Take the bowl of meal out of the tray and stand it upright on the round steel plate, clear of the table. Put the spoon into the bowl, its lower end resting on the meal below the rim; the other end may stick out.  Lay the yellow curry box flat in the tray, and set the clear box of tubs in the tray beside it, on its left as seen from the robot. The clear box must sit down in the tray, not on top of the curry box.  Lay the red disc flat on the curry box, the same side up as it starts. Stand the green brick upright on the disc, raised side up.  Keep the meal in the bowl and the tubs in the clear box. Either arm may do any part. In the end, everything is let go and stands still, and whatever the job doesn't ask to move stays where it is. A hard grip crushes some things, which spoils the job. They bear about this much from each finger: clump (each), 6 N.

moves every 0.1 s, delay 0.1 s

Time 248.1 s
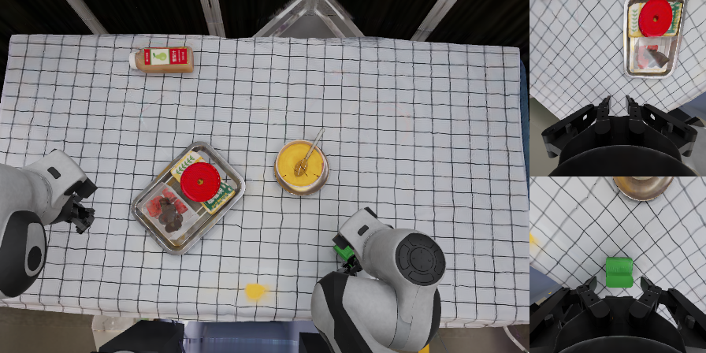C579 R553707243500600500574500567085e542555172 L412682265494600504570507429030e421554166

L573510468506499505500
L572515470506499504500
L571518471506498504500
L570519472506498504500
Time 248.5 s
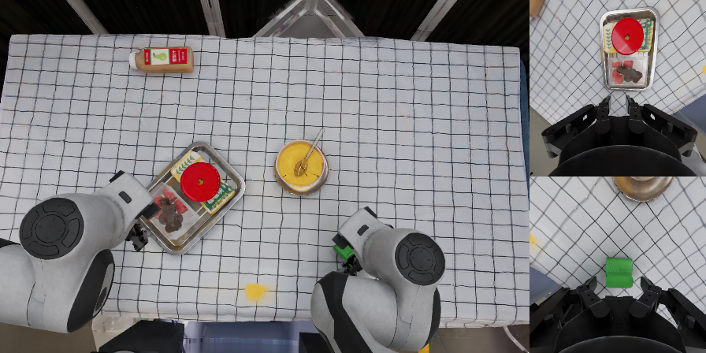C579 R553707243500600500574500567085e542555173 L433685259489599508569513429030e425555160

L565519474505498503500
L561520477504498503500
L542524483502498502500
L526528489
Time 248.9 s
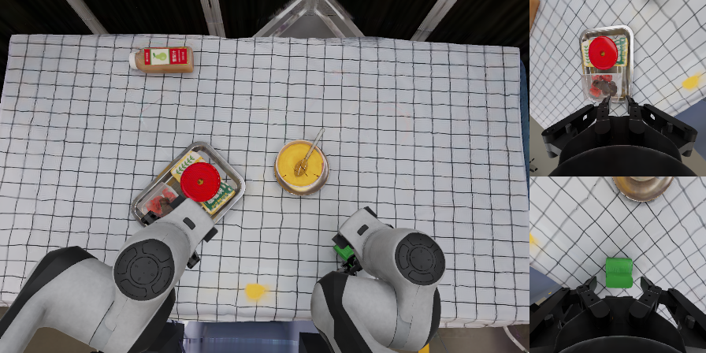C579 R553707243500600500574500567085e542555173 L455690252486598514569520430030e429555159

L510528496
L501527500
L497520502
L497513502
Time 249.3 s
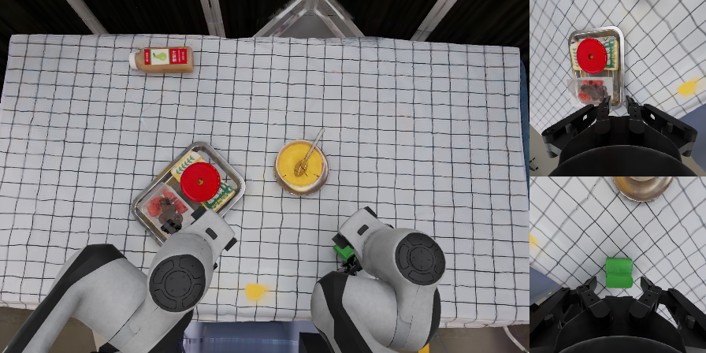C579 R553707243500600500574500567085e542555172 L460696250485598515569521431030e431555166

L497514501
L497517501
L497522500
L497525499
